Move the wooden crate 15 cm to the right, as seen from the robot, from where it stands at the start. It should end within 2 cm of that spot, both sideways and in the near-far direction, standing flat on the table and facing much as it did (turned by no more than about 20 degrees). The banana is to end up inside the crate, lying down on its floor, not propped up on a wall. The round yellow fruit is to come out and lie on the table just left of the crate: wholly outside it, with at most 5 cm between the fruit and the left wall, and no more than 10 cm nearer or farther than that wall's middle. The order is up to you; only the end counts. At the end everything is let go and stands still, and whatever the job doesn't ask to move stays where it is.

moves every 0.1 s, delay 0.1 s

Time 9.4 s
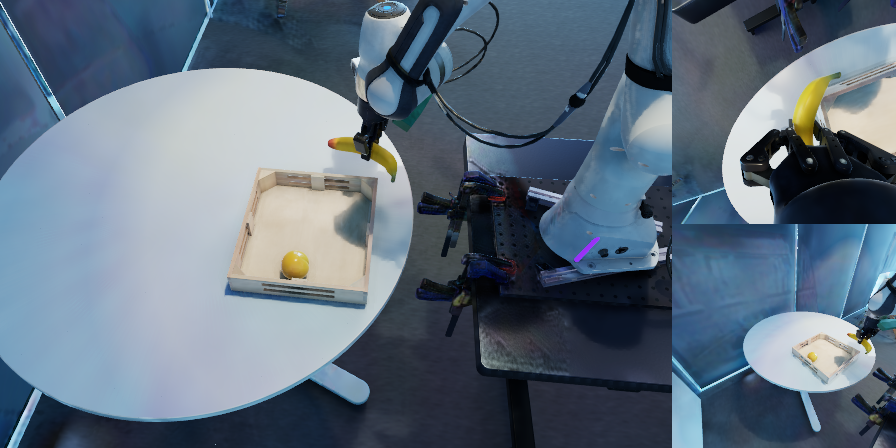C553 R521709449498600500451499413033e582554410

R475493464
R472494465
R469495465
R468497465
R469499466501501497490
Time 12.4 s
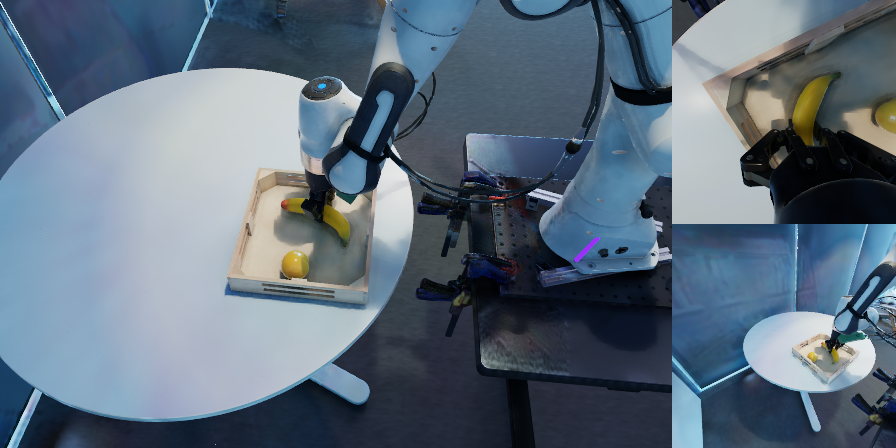C553 R496726421499600500450500413033e562569401

hold
R501499501500500499529
R501499501500500499529
R501499501500500499529
R501500501500500499522
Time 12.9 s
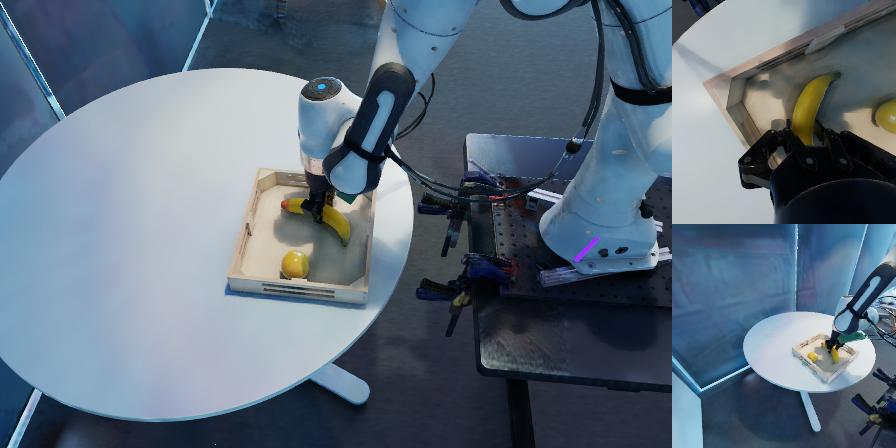C553 R496726421500600500450500413049e562569401

R501500501500500499513
hold
hold
hold
hold
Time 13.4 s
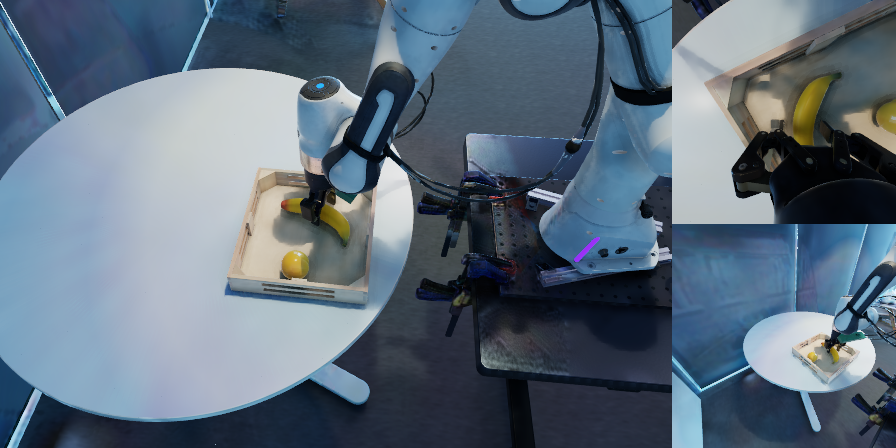C553 R496726421501600500450501413062e563568401

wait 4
R500491499
R500482499
R500465502500497500500
R500450505500493501500
R500450518499488501500
R501456530499483501500
R504470530499484500500
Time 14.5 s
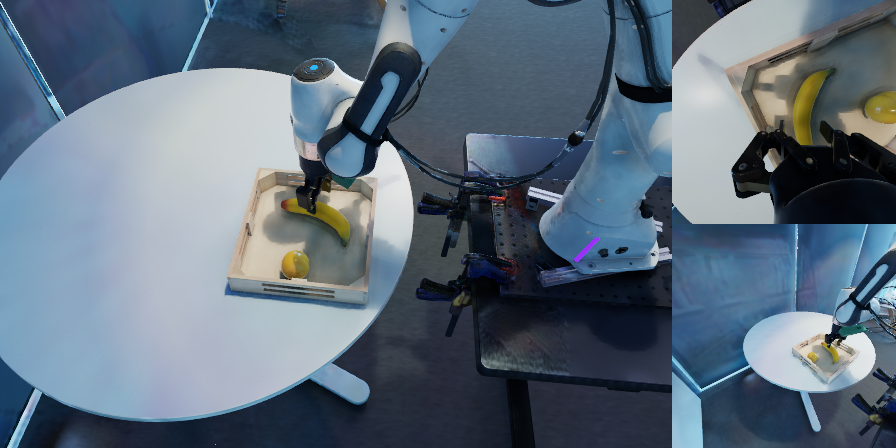C553 R494714425500600501458501409062e567564402

R504484536499483500500
R500494538499481500500
R498499532499483500500
R496510525498484500500
R495518516498486501500
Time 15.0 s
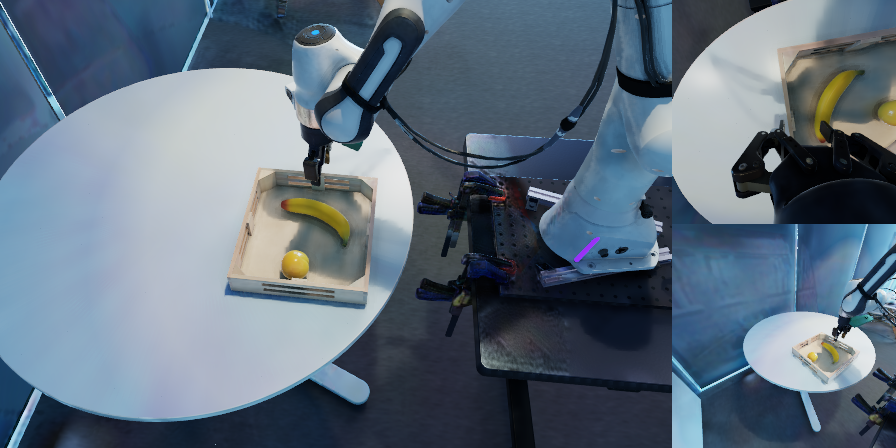C553 R495710439501600502475502403062e570563408

R494523510498487501500
R493523507498489501500
R492519506499491502500
R491516504499494503500
R492513502499496503500
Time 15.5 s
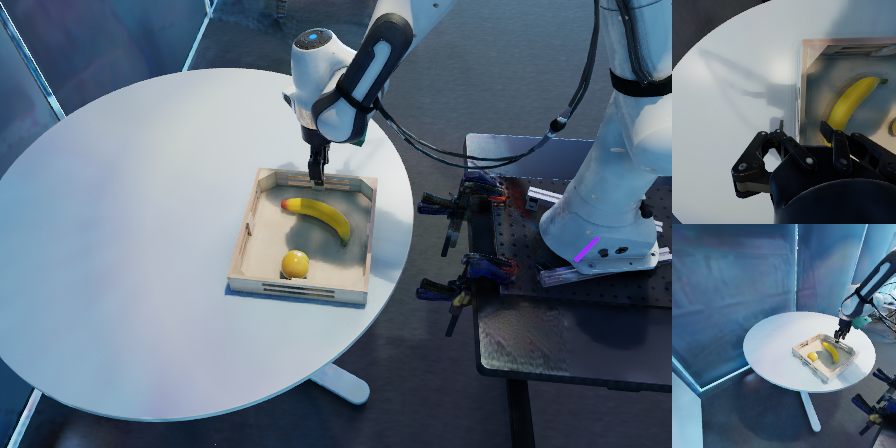C553 R495717443503600501486501401062e567567412

R492512500499497503500
R493511499500497503500
R493511499500497503500
R493510499500498503500
R493508499499498503500
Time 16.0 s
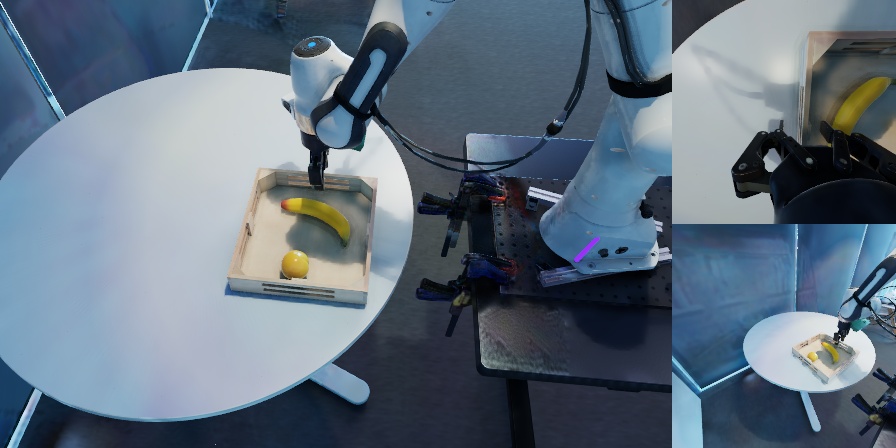C553 R495721443503600501487501401062e565570413

R493505499499498504500
R493503499499498504500
R493501499499498504500
R494500500499498503500
R494500500499498503500
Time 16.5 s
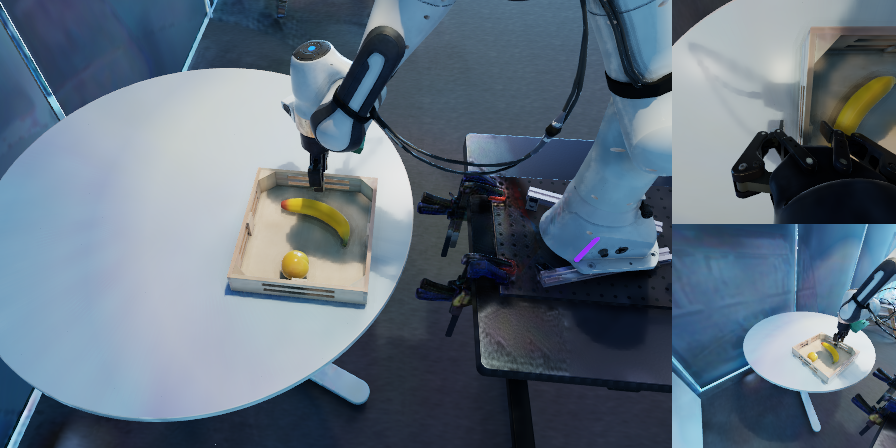C553 R494722443503600501487501401062e564571413

R496501500499499503500
R497501500
hold
R500501498
R500500498
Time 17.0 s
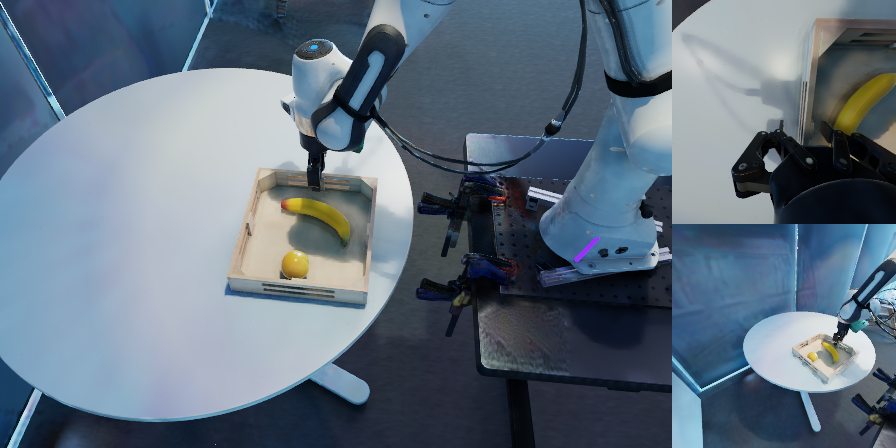C553 R493723443500600500489500401062e564571414

R501499498
R501499498
hold
hold
hold
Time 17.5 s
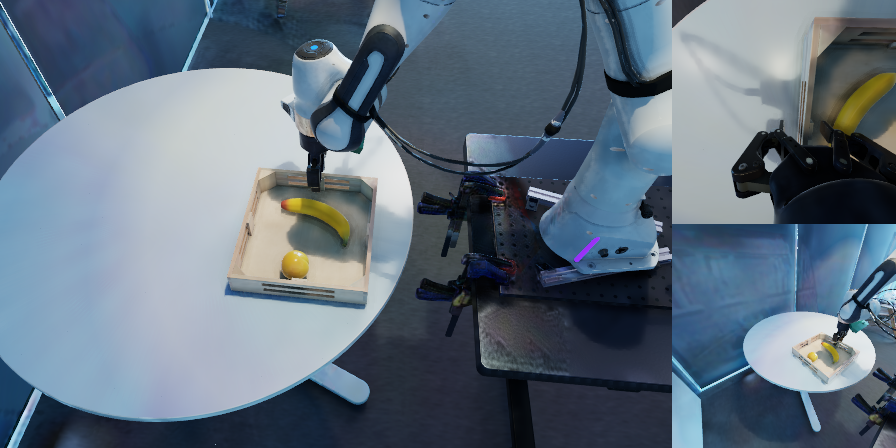C553 R493723443500600500488500401062e564571414

hold
hold
R501499499501499500460
R501499499501499500460
R501499499501500500460
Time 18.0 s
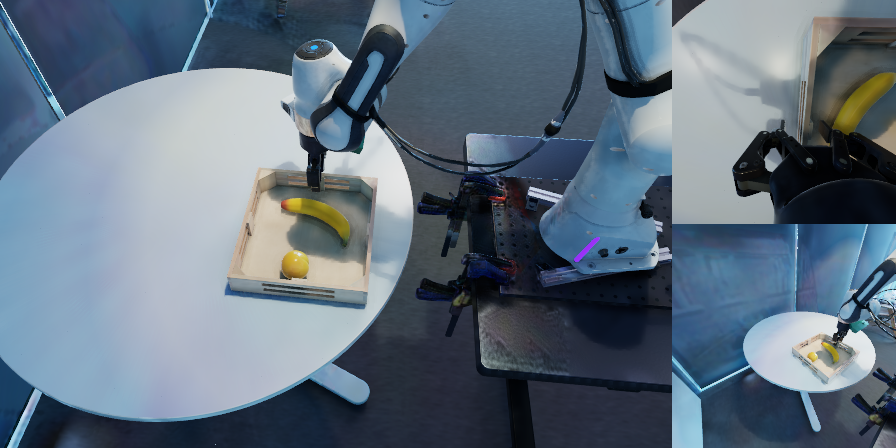C553 R493723443500600500488500401049e564571414

R502499501500500499460
R502499502500500499460
R502499503500500499470
R502499502500500499480
R502499501500500499489
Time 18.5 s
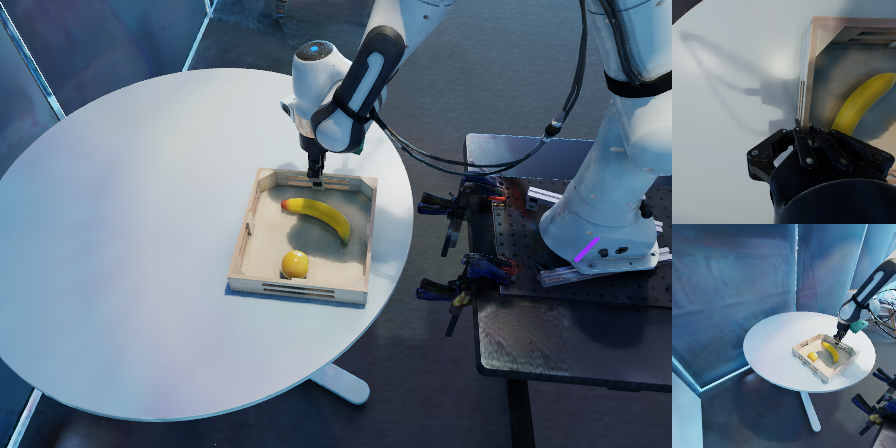C553 R493723443500600500488500401010e564571414

R502499501500500499490
R502499501500500499490
R502499501
R502499501
R502499501
hold
R501496507
R501494513
R501493526
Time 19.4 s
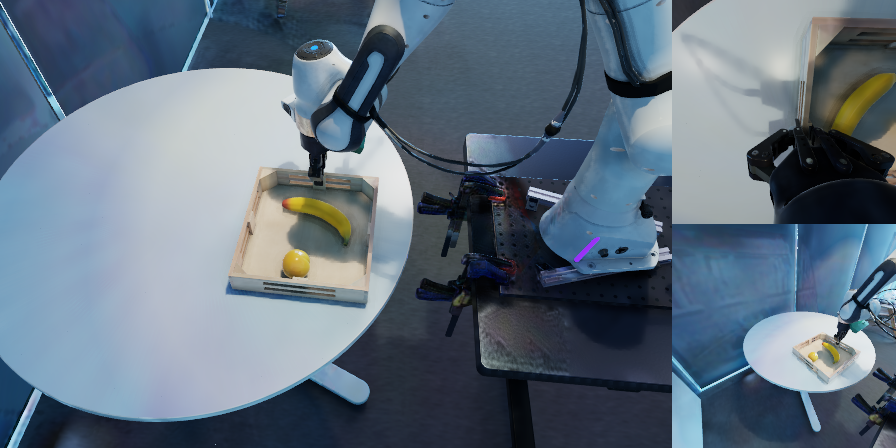C553 R494723444501600500488500401010e564571415

R500491536
R499492546
R497493551
R495495541
R493498541
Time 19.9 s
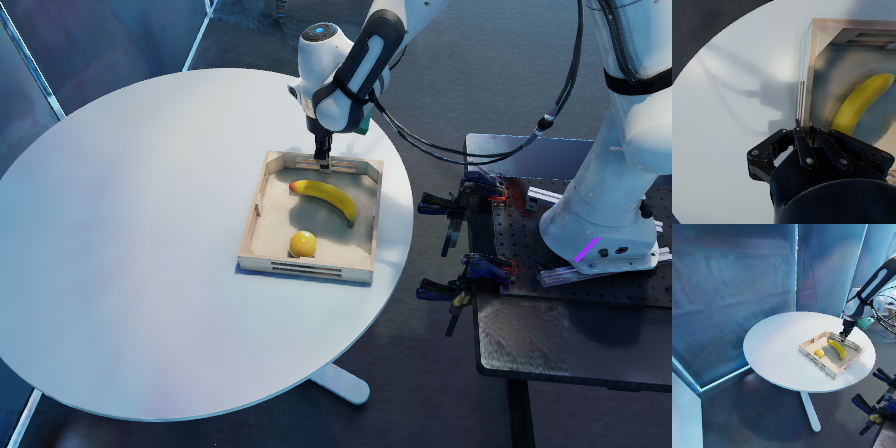C553 R498720458502600500488500401010e566571419

R492501538
R490504534
R490505532
R490506529
R489506526
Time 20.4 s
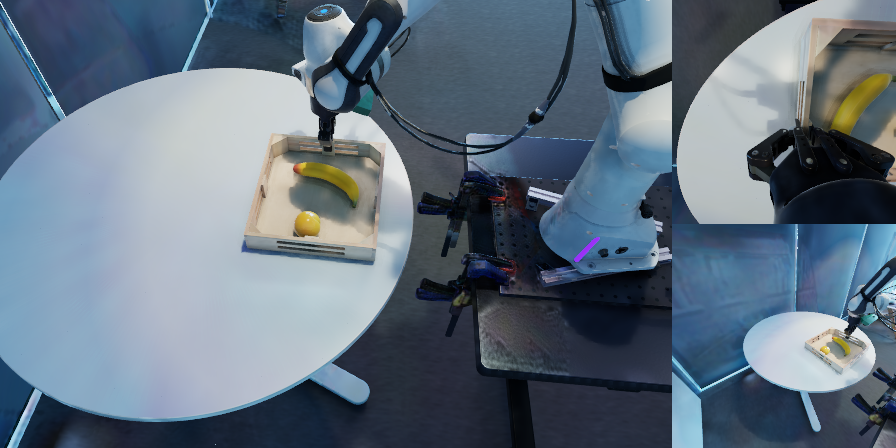C553 R499720470502600500488500401010e567572424

R489507523
R489507520
R489507518
R489507516
R489507516
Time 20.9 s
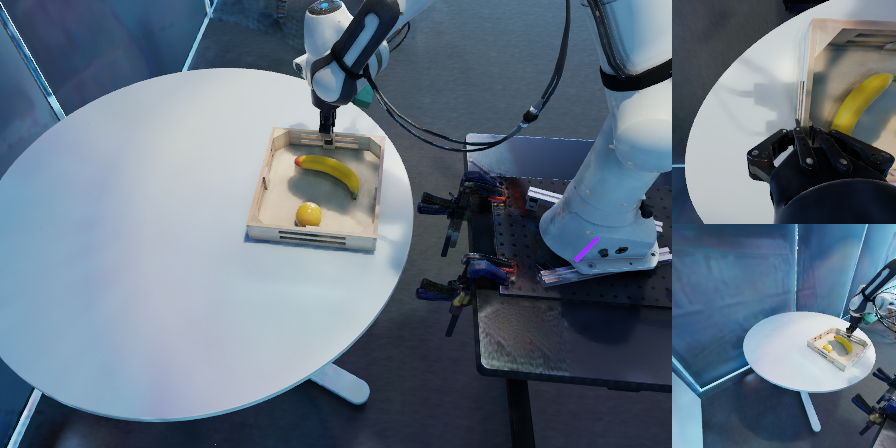C553 R499721475502600500488500401010e567574427

R490507516
R490507515
R490506513
R489506510
R489505508
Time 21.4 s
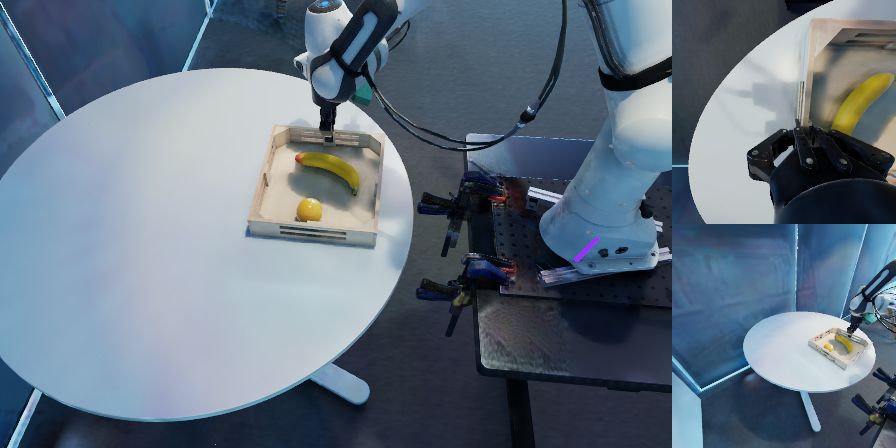C553 R499721478502600500488500401010e567576428

R489504506
R489504506
R489504506
R490504505
R492504504
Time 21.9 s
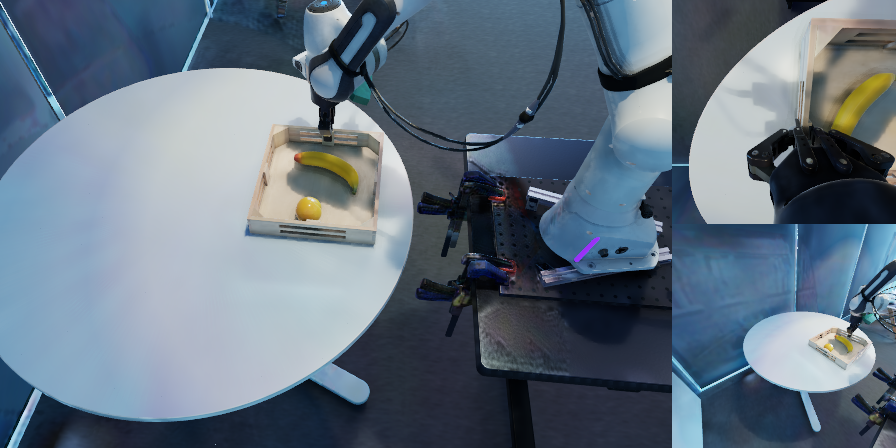C553 R498722479502600500489500401010e566577429

R495502502
R497501500
hold
hold
hold
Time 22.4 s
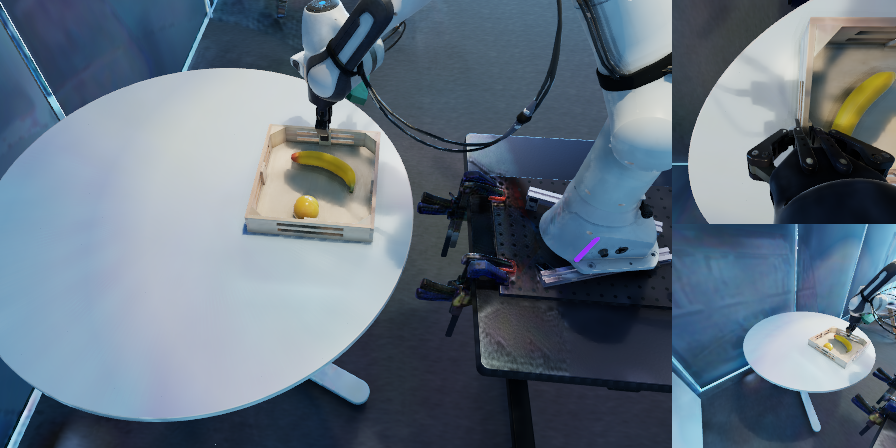C553 R496723480501600499489500401010e566578430

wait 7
R502500499501500500520
R502500499501500500520
R502500499500501500519
R502500499500501500510
R502500499
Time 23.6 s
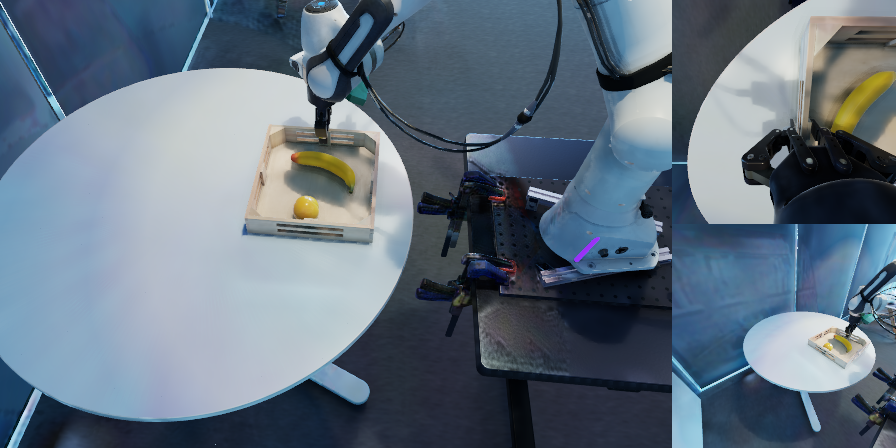C553 R496723480501600500489500401030e566578430

R502500499
hold
hold
hold
hold
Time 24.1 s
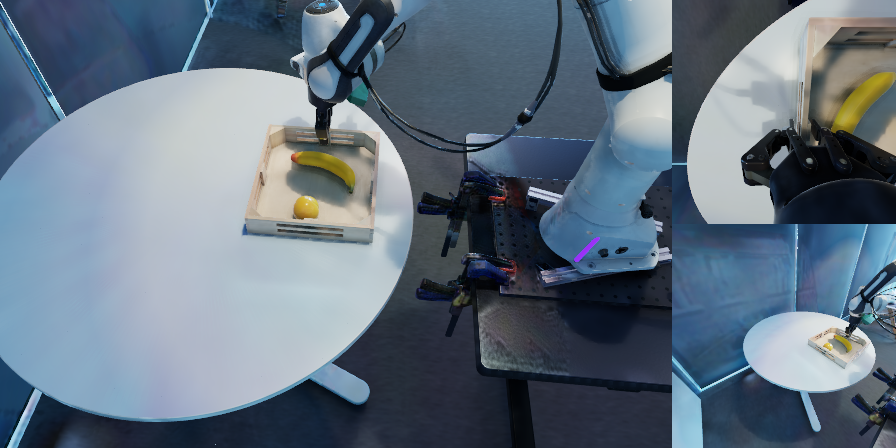C553 R496723480501600500488500401030e566578430

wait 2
R500488500500500500540
R501478500500500500540
R500466492500507500540
R500457483500513500540
R500464468499519499532
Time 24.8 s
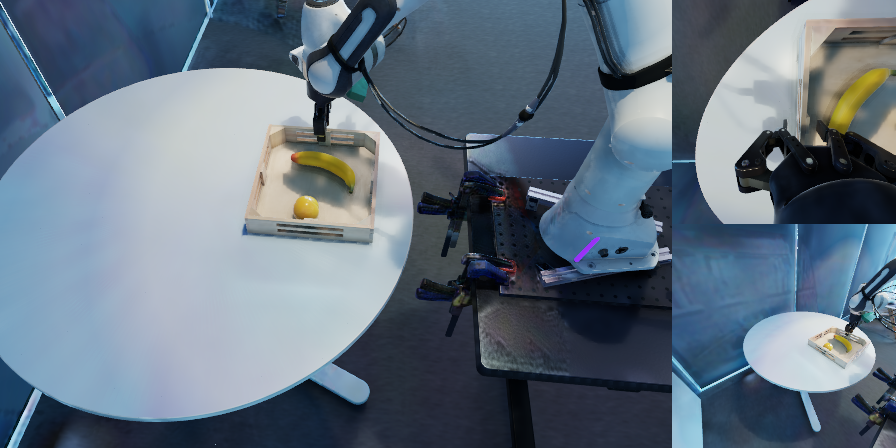C553 R495716480499600501483501401060e568574428

R499474455498521498523
R501486460498517498514
R501495458498518498505
R500499458498520498500
R500500468498517499500
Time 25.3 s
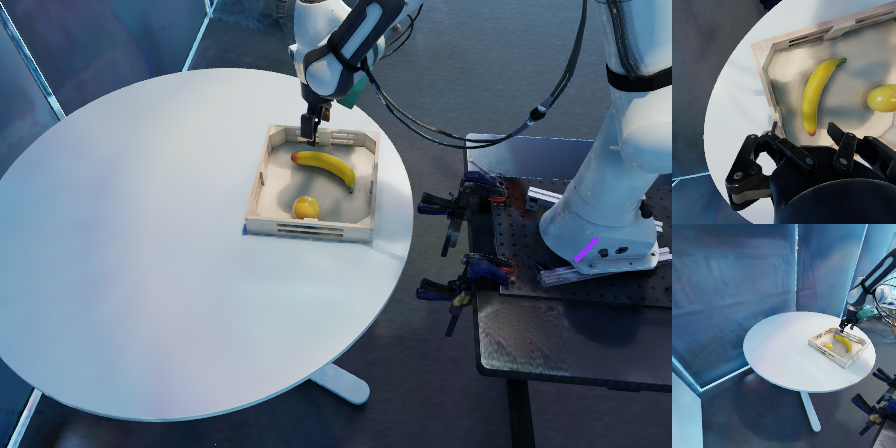C553 R493710465500600501461501408083e569568419

R498499465499518500500
R496498462499520500500
R497498469499517500500
R495498465499518500500
R494498462500519501500
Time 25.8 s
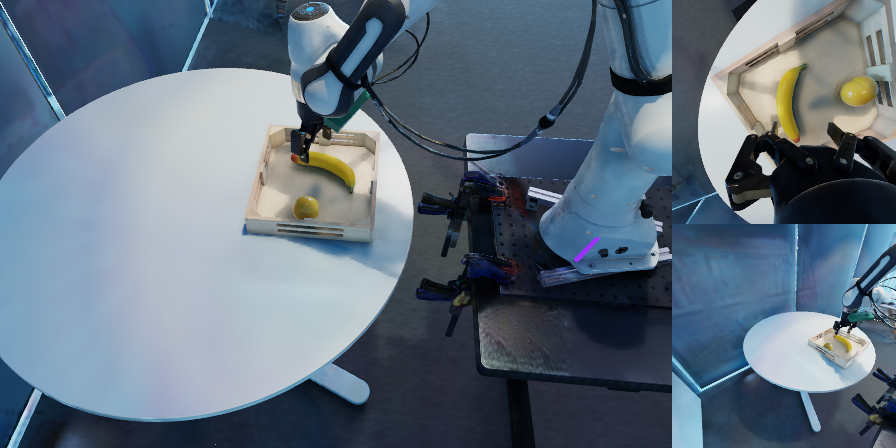C553 R491710451501600500442501419083e568566412

R496498469500516501500
R495499465500518500500
R495499462499519500500
R496499469499517500500
R495499469499516500500
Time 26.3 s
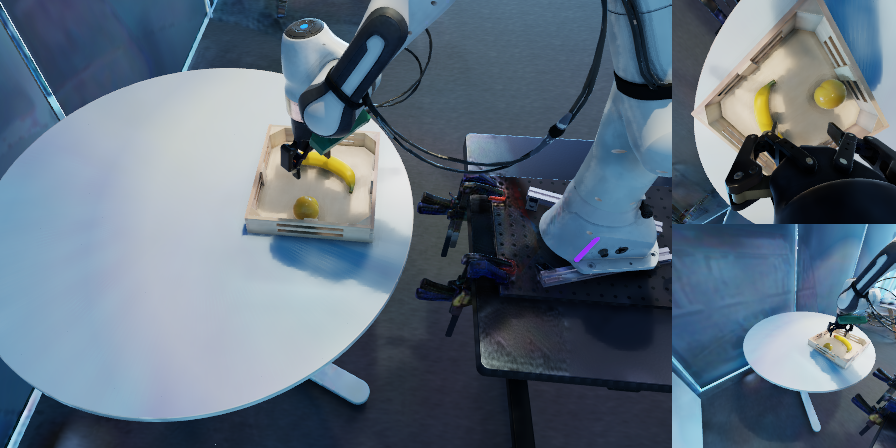C553 R489710437501600500425501434083e568564405

R496499473500515500500
R496498476500514501500
R496499478500512501500
R498499484499509500500
R498499487499509500500
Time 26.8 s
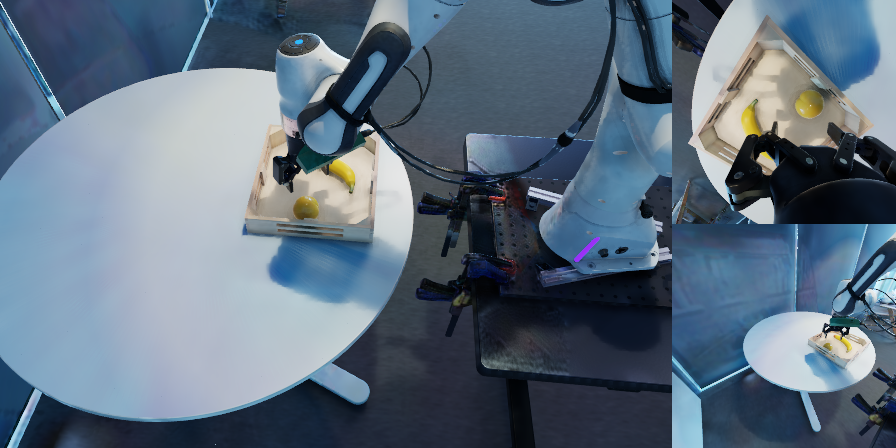C553 R488710428500600501416501446083e567564400

R498499490499509500500
R499499491499509500500
R499499490499508500500
R499499489499508500500
R498499489499508500500
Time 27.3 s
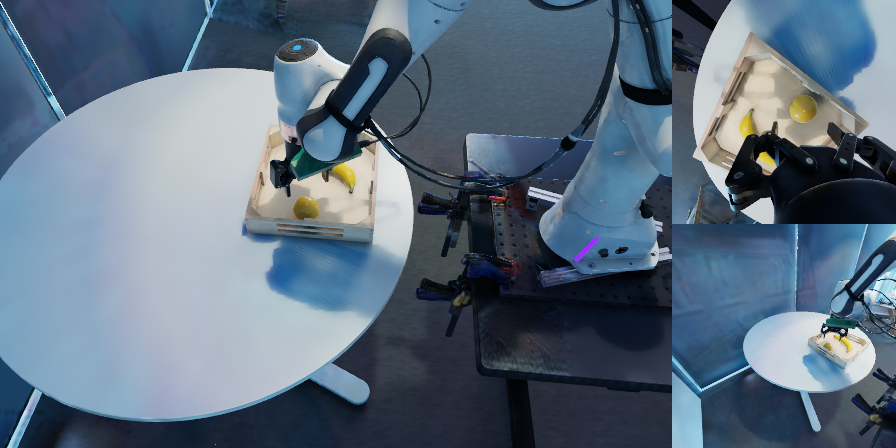C553 R487710425500600501411501455083e567564398

R498499490499507500500
R499499493499505500500
R499499496499503500500
hold
hold
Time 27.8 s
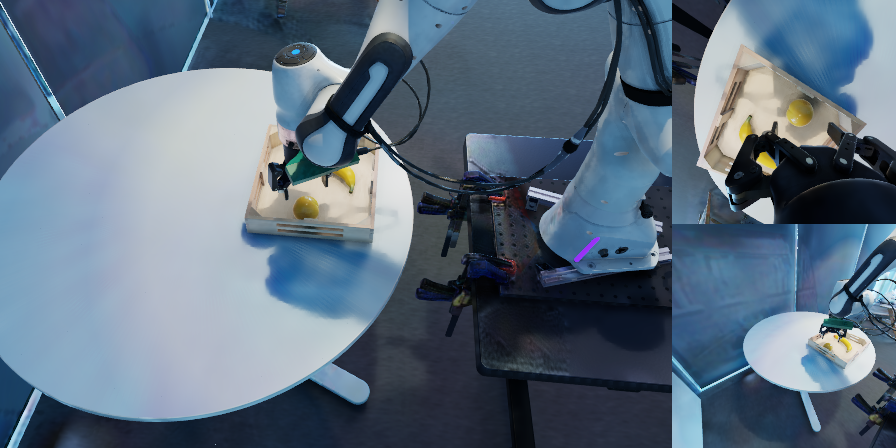C553 R487710422500600501408501460083e567564396

hold
hold
hold
hold
hold
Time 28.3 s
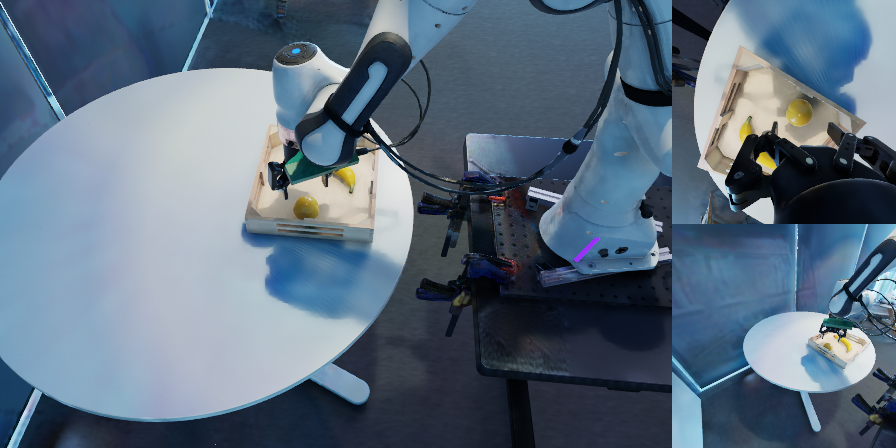C553 R487710422500600500408500461083e567564396

hold
hold
hold
hold
hold
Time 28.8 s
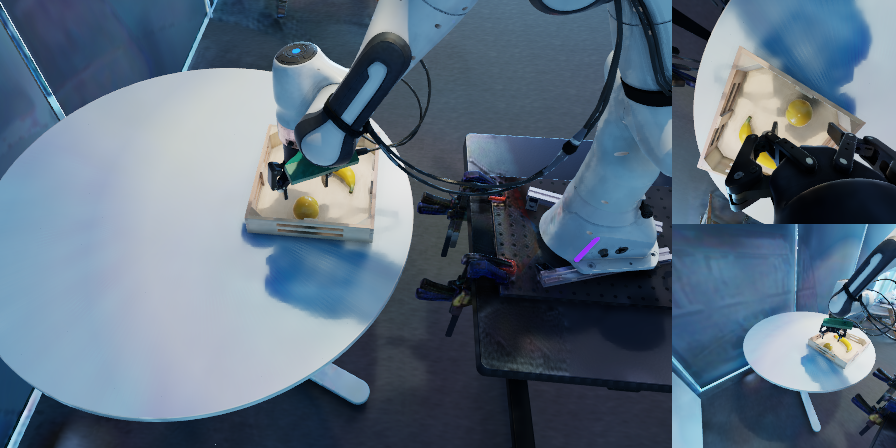C553 R487710422500600500408500461083e567564396

hold
hold
hold
hold
hold
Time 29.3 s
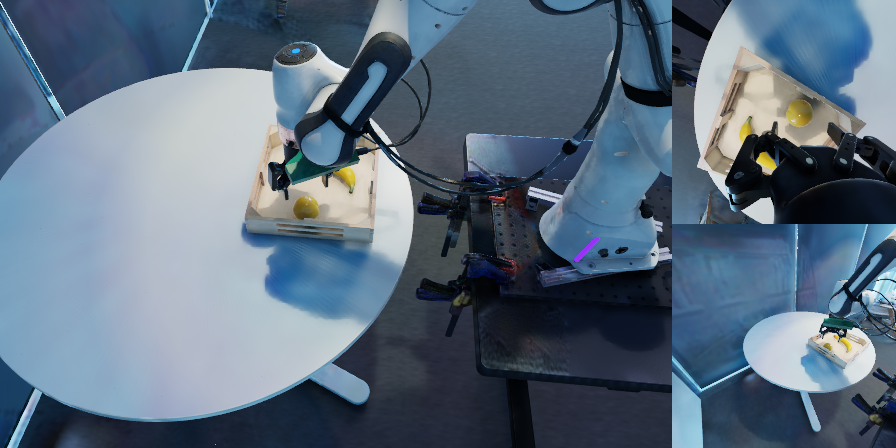C553 R487710422500600500408500461083e567564396

R500509500
R501517499
R501526499
R500531499
R498533499
R495531499
R493527500
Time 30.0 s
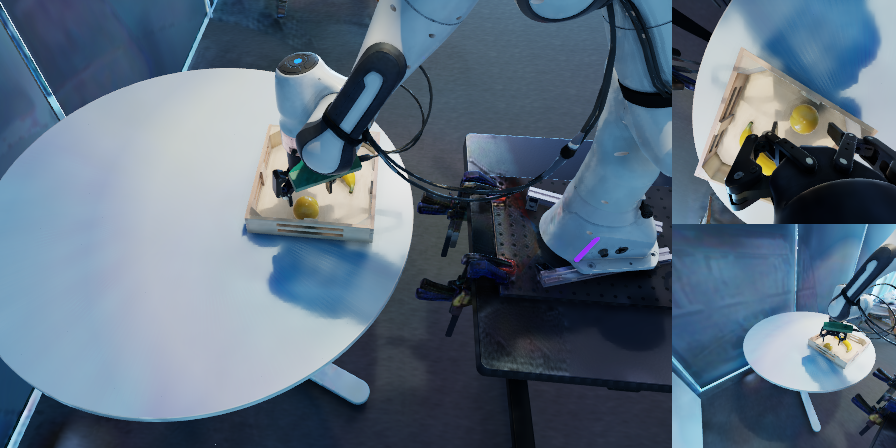C553 R489716421502600500408502461083e565566396

R491523501
R490520502
R490519502
R490519502
R490518502
